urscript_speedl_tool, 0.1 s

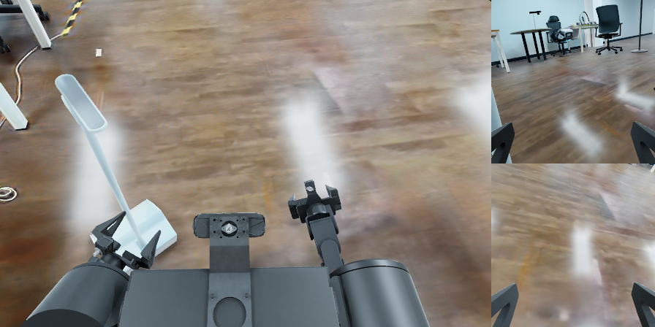R 208 843 564, -1 37 93, 95 -29 13, 99. L -249 714 382, 45 -9 89, 89 11 -44, 99. Camera 1151, 1 78 63, 100 -1 0

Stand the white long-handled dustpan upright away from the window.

speedl(in_tool([0.000, 0.000, 0.000, 0.00, 0.00, 0.00]), a=5) # right
rq_move(3) # right
speedl(in_tool([0.109, -0.170, -0.081, -0.08, 0.12, -0.03]), a=5) # left
rq_move(2) # left
